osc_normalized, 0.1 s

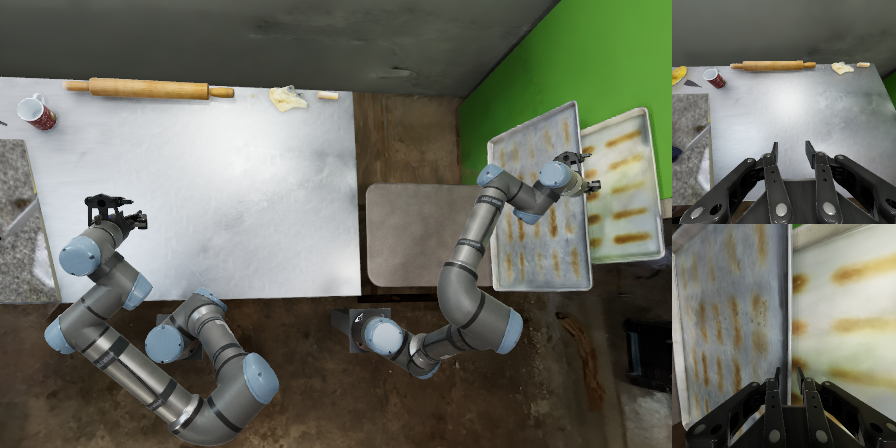R 461 -1006 382, -1 -78 -62, -2 -62 78, 29. L 372 404 418, 45 -2 -89, 0 -100 2, 46. Camera 158 5 1632, 15 -14 -98, -2 -99 14

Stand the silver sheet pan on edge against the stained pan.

[0.002, 0.029, 0.024, 0.000, 0.000, 0.000, 0.32, 0.000, 0.000, 0.000, 0.000, 0.000, 0.000, -0.05]
